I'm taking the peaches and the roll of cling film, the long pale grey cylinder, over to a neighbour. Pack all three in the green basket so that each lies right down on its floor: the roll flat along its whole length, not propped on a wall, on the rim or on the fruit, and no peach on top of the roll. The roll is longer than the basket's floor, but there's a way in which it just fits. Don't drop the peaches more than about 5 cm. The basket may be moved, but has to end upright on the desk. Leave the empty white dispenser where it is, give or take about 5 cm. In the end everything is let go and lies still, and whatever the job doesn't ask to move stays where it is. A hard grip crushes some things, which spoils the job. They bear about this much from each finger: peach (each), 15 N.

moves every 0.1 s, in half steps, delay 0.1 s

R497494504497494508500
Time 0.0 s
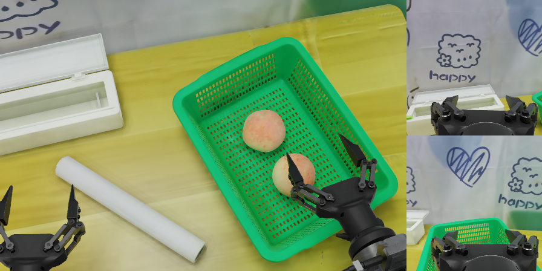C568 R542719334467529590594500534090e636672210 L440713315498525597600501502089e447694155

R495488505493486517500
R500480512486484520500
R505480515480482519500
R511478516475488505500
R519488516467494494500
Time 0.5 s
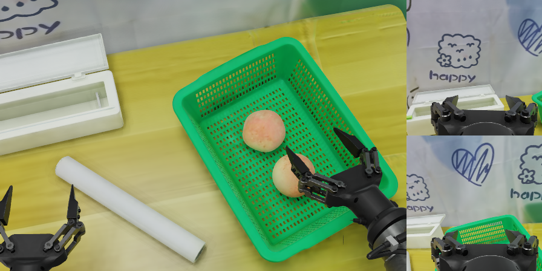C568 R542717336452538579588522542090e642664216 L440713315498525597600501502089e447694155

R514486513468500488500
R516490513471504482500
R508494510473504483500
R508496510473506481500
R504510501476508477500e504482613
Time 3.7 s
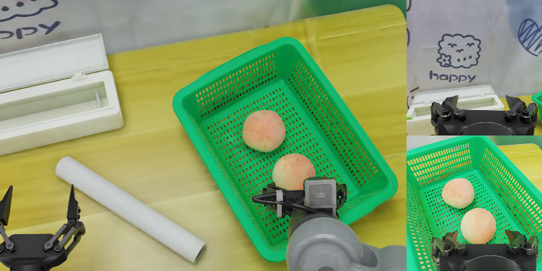C568 R541753329503582557600493504090e622690253 L440713315498525597600501502089e447694155

R497540528
R503540529498500498495
R500532522500502498495
R497522516500500500493
R496520509500500500493
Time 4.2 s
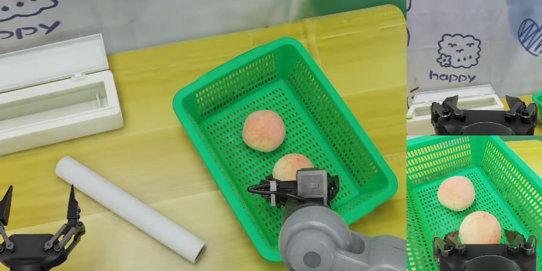C568 R541762335504582557600493504085e619692254 L440713315498525597600501502089e447694155

R499508508500500500493
R496504501500500500493
R496500501500500500493
R498500500500500500493
R498500500500500500493
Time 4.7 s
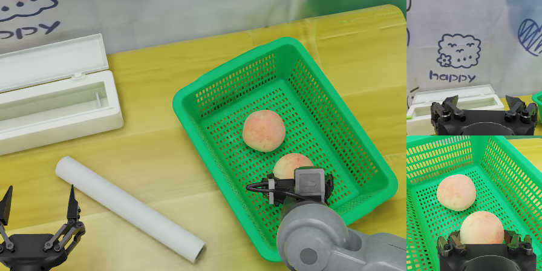C568 R541763336504582557600492503075e618693255 L440713315498525597600501502089e447694155

R498500500500500500493
R500482500500500500493
R504466501500500500493
R515480505504502499495
R529504507507504497506
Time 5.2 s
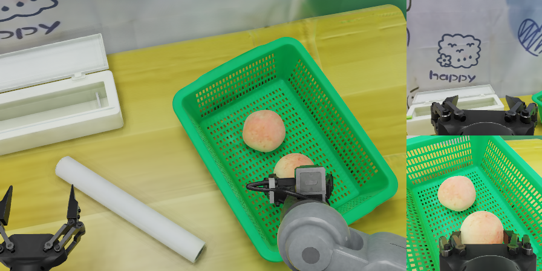C568 R541760336505582557600492503071e619692255 L440713315498525597600501502089e447694155

R542508502501504494500
R553498502499506494500
R553486512499506494500
R549486511499506494500
R535498510499504496500
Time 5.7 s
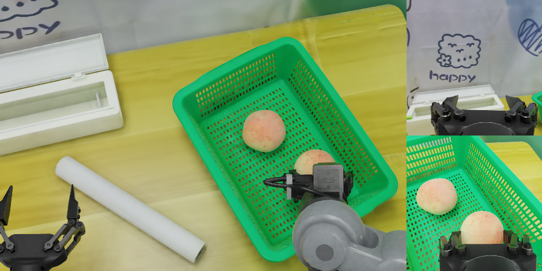C568 R553760337511582557599487498071e623689254 L440713315498525597600501502089e447694155

R523510508
R513516505
R510516502
R506508501500500498519
R502502498500500498519
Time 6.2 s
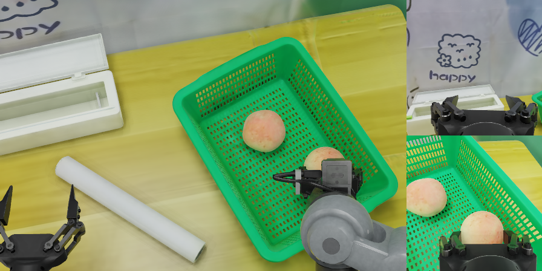C568 R555762339512582556599486498073e624688254 L440713315498525597600501502089e447694155

R500500498500500500514
hold
R495480495
R492460490500502502500
R477440514502508511500
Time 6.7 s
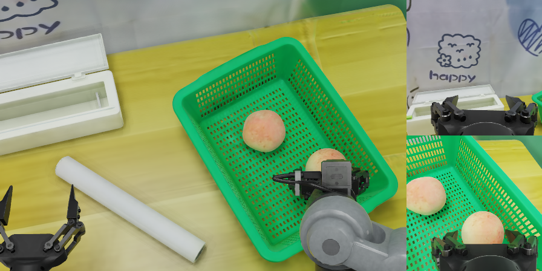C568 R555759337513582555599486497089e623688255 L440713315498525597600501502089e447694155

R467432537503512515500
R450438542502508521500
R435450531499502526500
R440458526498500522500e493496527
R444468518498498520500e493494527
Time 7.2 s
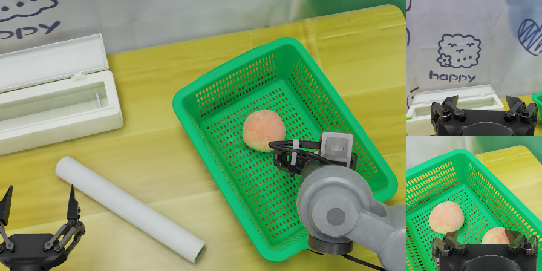C568 R545748343503584554600501492089e620690258 L440713315498525597600501502089e447694155

R449478513498498520500
R458488505497500518500
R466488506497502514500
R477492506499502508500
R484500509499500506500e500494512
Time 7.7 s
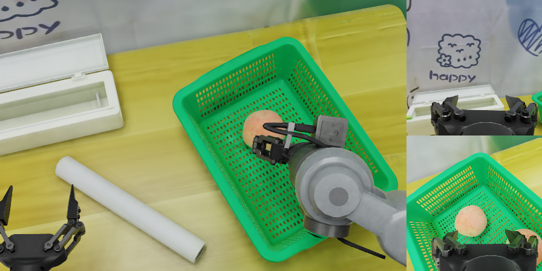C568 R534744345491585552599515492089e618690261 L440713315498525597600501502089e447694155

R488506510499500506500e504490513
R494510509499502504500
R494510509
R491510506499500504500
R488508508499500506500
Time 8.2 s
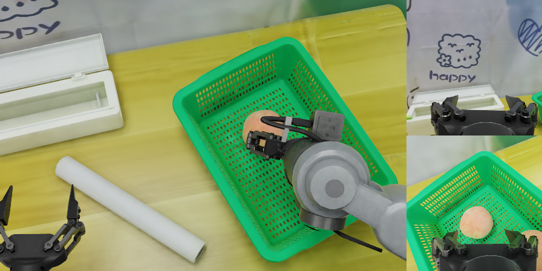C568 R531746347487585551598520492089e618690263 L440713315498525597600501502089e447694155

R493508507
R497504504
Re505492507
Re507492507
hold
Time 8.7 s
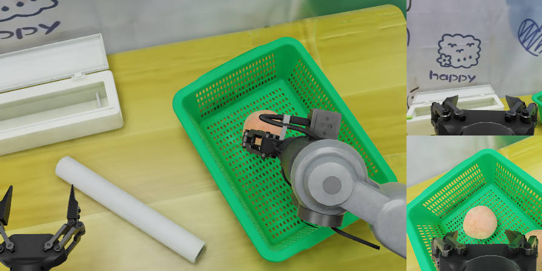C568 R530747347486585550597521491089e617690264 L440713315498525597600501502089e447694155

hold
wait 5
R495526515
R490550531
R490560531
R489556528 Le474494499
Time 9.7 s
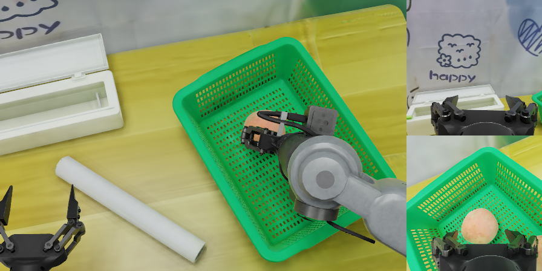C568 R529755352486585551597521491089e615691265 L440713315498525597600501502089e447694155

R490544523498500500495 Le468492498
R493534517498500500495
R494522513500500500493
R494518509500500498493
R495510505500498500493
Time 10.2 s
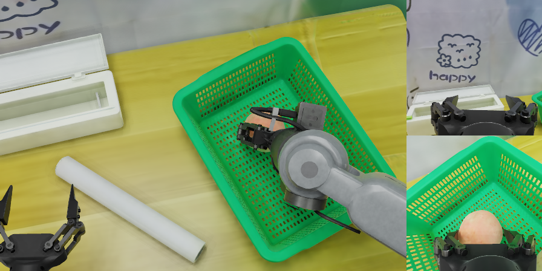C568 R528763357487585550597520491082e612693266 L440713315498525597600501502089e444693155

R496504501500498500493
R500502500500500500493
R500502500500500500493
R500502500500500500493
R500502500500500500493
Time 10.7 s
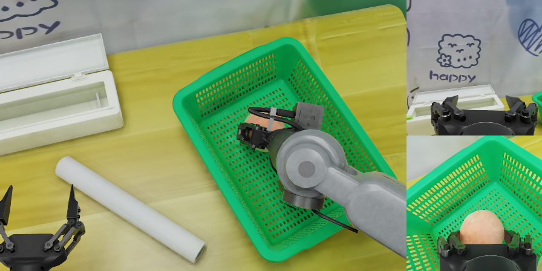C568 R527763357486585550597521491076e611693267 L440713315498525597600501502089e443693155

R493482503500500500495
R487462506500500500506
R465470516499500504500 Le484496499
R447486525498500510500 Le482496499
R445496522497500508500
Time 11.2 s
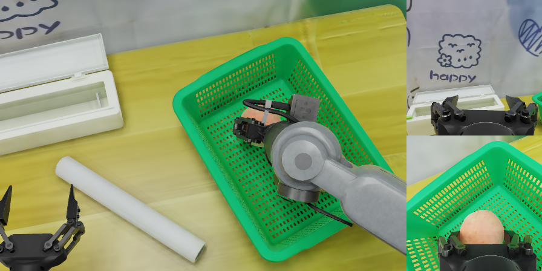C568 R523760359485586549597522491075e608694269 L440713315498525597600501502089e443693155

R447492523499500506500
R454500516 L500500500499494492500
R468516510499498504500 L500500502497490481500
R483520505 L500500502497486473500
R493516503 L495498505498482469500e523512510
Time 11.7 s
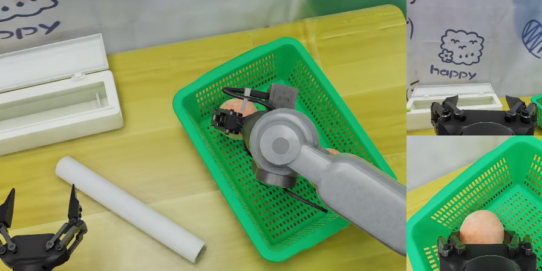C568 R515763362482586548596525491075e601696272 L440714315495528596599489508089e446694155

R494506501500500502515 L497502506496482469500e512512512
R496502499500500502515 L501504504493484470500
R496500499500500500511 L503508505491484470500
L501512504490484468500e510518522
R501478492 L499518504487484469500e493516525
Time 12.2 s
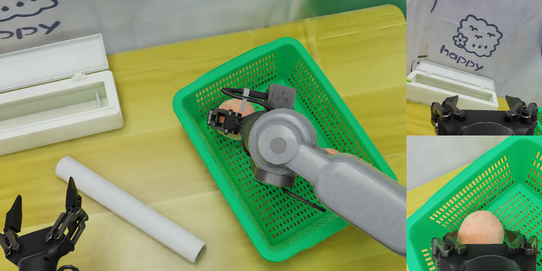C568 R515763363482586548596525491089e601696272 L440717315489537592589462526089e454699160

R505458487 L505524505485488473500
R517438497502504502500 L509526506484488475500
R531434508502508500500 L503528505486488477500e502520531
R528444511502506500500 L504524503489492482500e472510519
R532454526502508500500 L506526501488494486500
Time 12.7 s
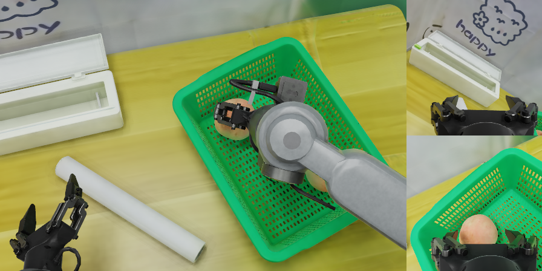C568 R519751362484586548596526487089e604694273 L442724316490551585575448541089e457703167

R544458539502512500500 L508530501484494485500
R552456548502514500500 L508532501485492483500e490516531
R535472533502510500500e515480517 L501516504492494490500e457506514
R532474534502510500500e513478519 L508522501489498492500
R541472540500512500500 L514530499484496487500
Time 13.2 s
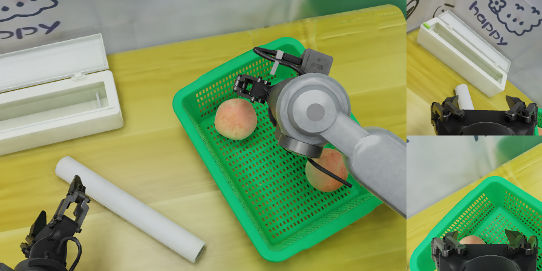C568 R527744369487586550594526479089e606691276 L444730316493562578566444550089e454706172

R551462552502514498500 L514536499483492485500e490514533
R534472537502510498500 L506520503491494492500e456504516
R531470532500510500500 L514522499489498496500
R539462534498512502500 L527534495481494492500
R547448545500514502500e513464531 L535536498479492490500e492516541
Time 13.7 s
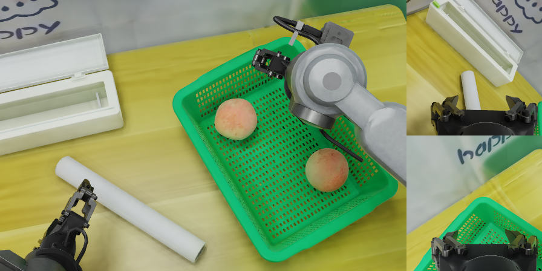C568 R537737378493586550591526469089e607687280 L448738315494572569557446562089e452709178

R531466532500508500500e516466525 L522522500487496494500e457504525
R539474534498510498500 L525520496487498502500
R544478535496512499500 L538526491481494505500
R546472539496512501500 L548526495481494503500e492512543
R539474534498510500500e512466523 L537520499487496502500e466508539
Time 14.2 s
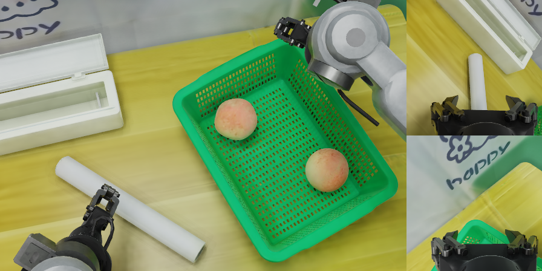C568 R546730386497588548588525460089e608681285 L457744314491582557551455573089e452712187

R532476526500508500500e516464521 L523520498489498502500
R529478522 L518520499492498501500
R523482517500504500500 L514518503494496501500e469502525
R516486511 L510516500494496501500e455498524
R514486511e512470512 L504514501
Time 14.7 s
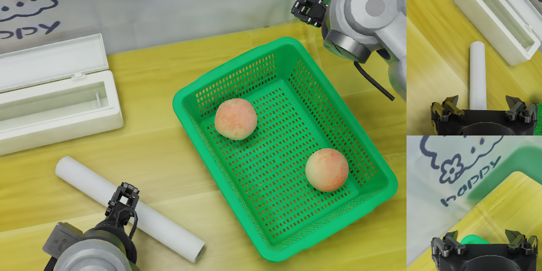C568 R551726391499588548586525456089e610676289 L461748314489585552549460577089e448713193

R514486511498502500500e516466515 L506512499496500501500
R518486512 L504512499
R514488511500504498500 L506510501496498501500e474498520
R511492506 L504510499e466498520
R506496503e511480506 L498506500
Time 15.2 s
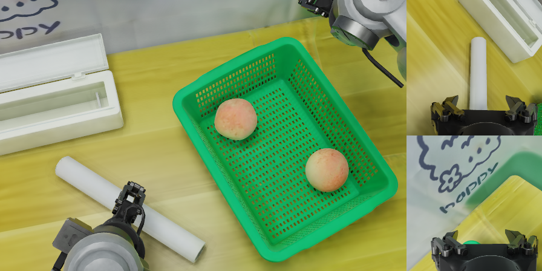C568 R554724393500588547585525454089e612671290 L463750315488586550548461578089e444713196

R504498503e511480506 L498506498
R508496503 L496504497
R504498501 L498502498
L498502498
L498502498
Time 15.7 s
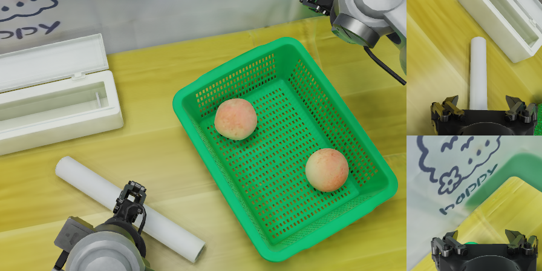C568 R554724393500588547585524454089e613669291 L463751314488586549549462578089e442713197

L496502497
hold
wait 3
L501516504499498508472
L504532511497496516472
L514550515495496513481
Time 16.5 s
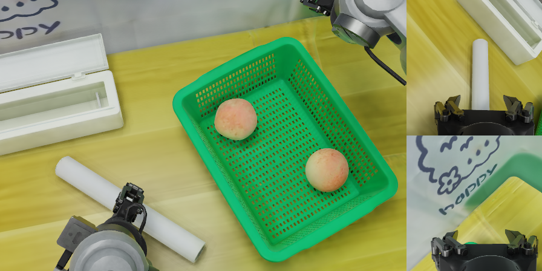C568 R554724393500588547585524454089e613669291 L462753315482586548550466580066e442713199

L513558519498498510495
L507554516e490500519
L506546511e483498517
L500532510
L503526507
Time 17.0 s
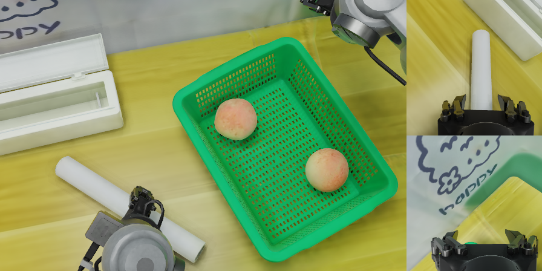C568 R554724393500588547585524454089e613669291 L464765319478585547550468580062e443713203

L503520507498500500460
L503516507500500500460
L505508505500500500469e486498510
L502506498500500500479e486498508
L503504496498502500479
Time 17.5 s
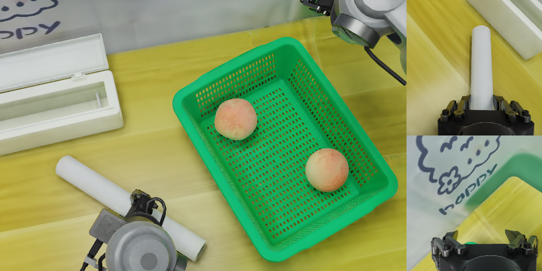C568 R554724393500588547585524454089e613669291 L465768321478585548550468581041e442713205

L501506496498500500479
L507484495500504500490
L513464496500506500490
L534440502502516498490
L551426509506524499490
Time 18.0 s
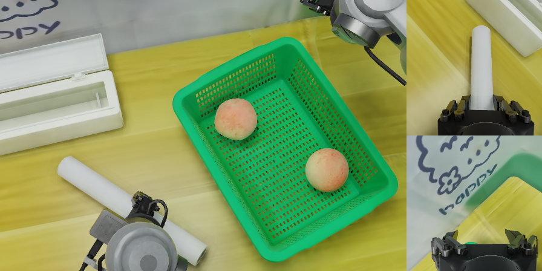C568 R554724393500588547585524454089e613669291 L468763319480586547555470578041e440713206

L563422512508530499490
L571424513509534498490
L574424520509536496490
L571426525509536494490
L570426537509534494490e481492560
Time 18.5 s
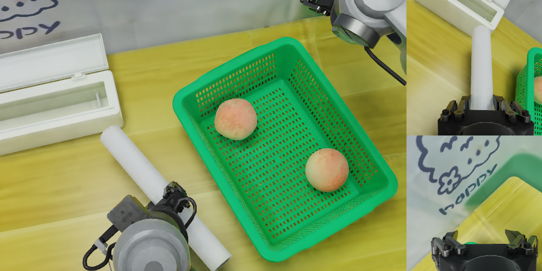C568 R554724393500588547585524454089e613669291 L485746322499584555574464557041e438712213

L571428546509534494490e476488577
L565442547507530497490
L559460542504526501490
L560470538502524500490e485478581
L563478536501524504490e481472590
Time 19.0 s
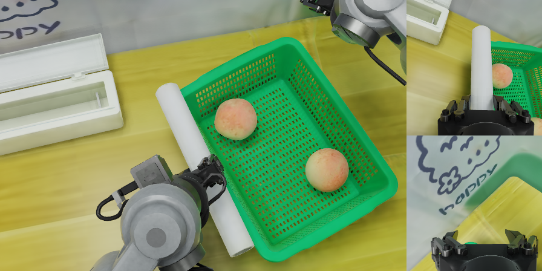C568 R554724393500588547585524454089e613669291 L502735331516582555585460534041e436710230

L558486539502524509490
L559492531499522508490
L562496530499522508490e507466583
L566498530498524510490e504458590
L554500528500522512490
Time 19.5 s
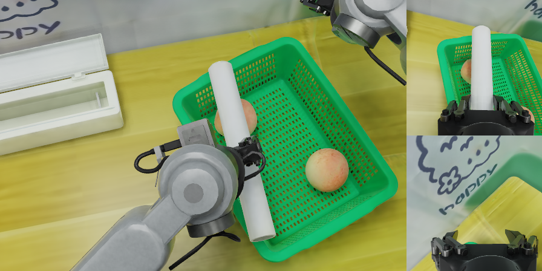C568 R554724393500588547585524454089e613669291 L515734338520584550593467518041e436704247

L553502524498518510490
L551506520498516510490e512460565
L543504520499514508490e502454567
L531502520501512508490
L524500513501508504490
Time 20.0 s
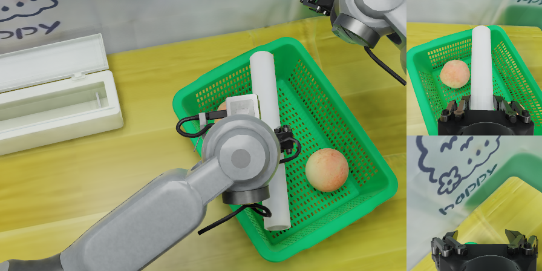C568 R554724393500588547585524454089e613669291 L527736344519587545597476504041e439694264

L523502506500508502490e495466538
L519504508500506502490e486458542
L510502512501506504490
L513504506501506504490
L517502505e498466532
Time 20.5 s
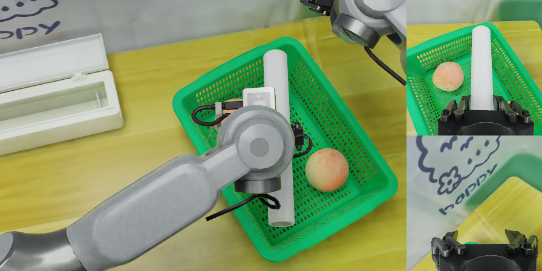C568 R554724393500588547585524454089e613669291 L531738345519588543598479499041e439687271

L519500506500506502490e493456539
L508498512501506504490
L507498507
L510496500e500488510
L508494501e497488508
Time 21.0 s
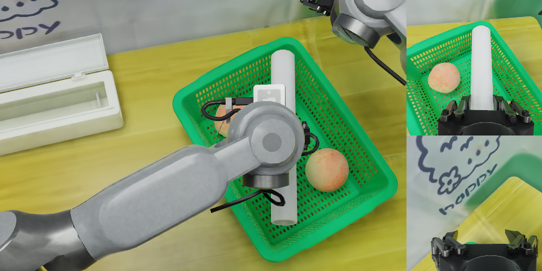C568 R554724393500588547585524454089e613669291 L534739345519588542598480497041e439682276

L504494503
L502496502
L502496502
L502496502
L502496502
L502496500
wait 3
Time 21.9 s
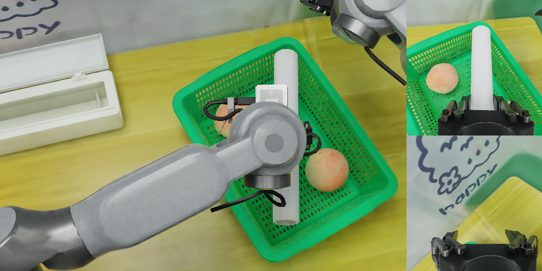C568 R554724393500588547585524454089e613669291 L534738346520588543598480496041e439681277

hold
L500530500501500506490
L500560500504500513490
L503554492500500510490e516488515
L504556491499500506490e510486514
L499560504501500506490
L497554493
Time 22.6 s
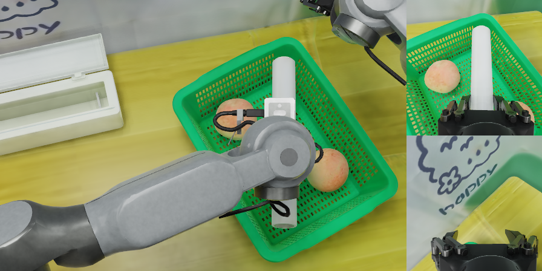C568 R554724393500588547585524454089e613669291 L534751346513588545599487496041e442681278

L499544494
L502544498
L501548494
L501538494
L502526498
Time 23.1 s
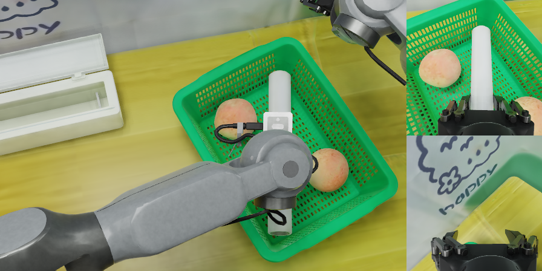C568 R554724393500588547585524454089e613669291 L534761346513589544599488496041e444683277

L501524496
L501520494
L503518494
L503510496500500500517
L503504496500500500517
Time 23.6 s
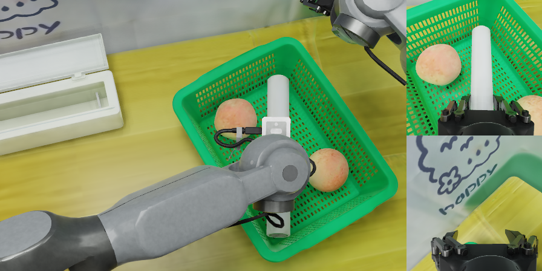C568 R554724393500588547585524454089e613669291 L534764346512589545599488497043e445684276

L503502496500500500514
L503504496
L500482490
L499458486
L503424494
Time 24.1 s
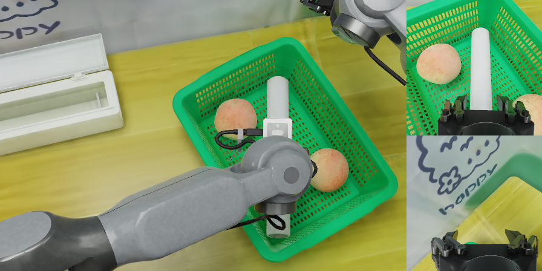C568 R554724393500588547585524454089e613669291 L534761344512589544599488497057e444682277

L505404505
L506388509500502498518
L505382507500502500518e489444537
L505390507502500500526e489436539
L502400509504500501517
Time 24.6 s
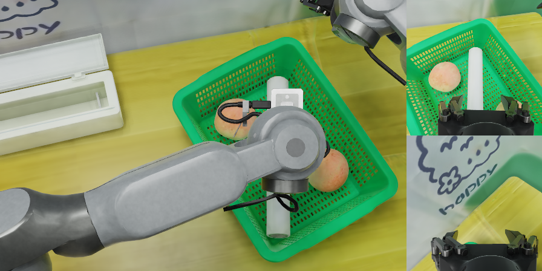C568 R554724393500588547585524454089e613669291 L534734346512589544599488497078e441675282

L504446501502502498510
L504480501
L501502496e499492504
L498504498e499492504
hold
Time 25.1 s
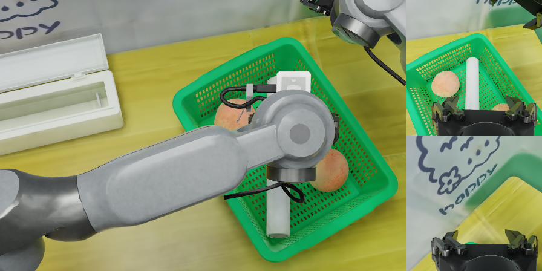C568 R554724393500588547585524454089e613669291 L535727346513588545599488496088e441669285

hold
hold
hold
hold
hold
